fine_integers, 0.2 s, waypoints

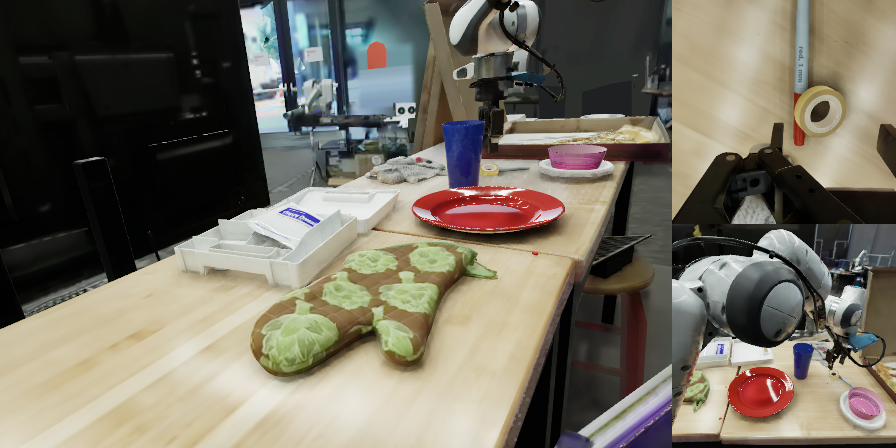R 638 -278 66, -1 1 -100, -81 59 1, 70. Camera -78 585 270, 82 -47 -32, -52 -85 -9
63763,-27757,6623,14201,-27986,-131,6982

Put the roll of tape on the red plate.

63887,-27781,3420,14197,-27986,-106,6995
